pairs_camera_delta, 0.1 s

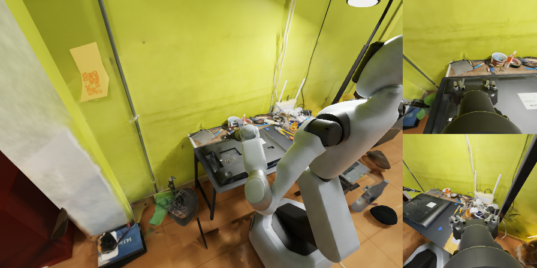R 939 -191 1242, -61 9 79, 68 -44 58, 90. L 166 18 1210, -28 6 96, 93 -23 29, 69. Camera 926, 0 -77 -64

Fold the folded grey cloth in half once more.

L: position x=-14 y=-19 z=+29 rotation rx=-1.5 ry=-1.6 rz=-1.9 grip=-7
